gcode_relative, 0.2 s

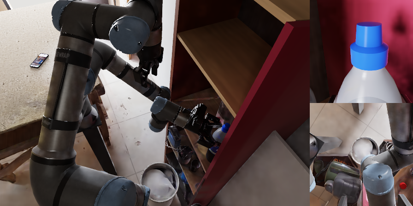R 293 -92 651, 0 1 -100, 82 58 0, 64. L 534 -300 405, 68 -69 -26, -71 -71 0, 75. Camera 113 -574 1194, 23 56 -80, 92 -39 0

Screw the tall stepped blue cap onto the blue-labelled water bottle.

T1 G91 G1 X0.0 Y0.0 Z0.0 A0.0 B0.0 C0.0 S63.9
T2 G91 G1 X0.2 Y0.7 Z-1.2 A0.0 B0.0 C0.0 S35.3
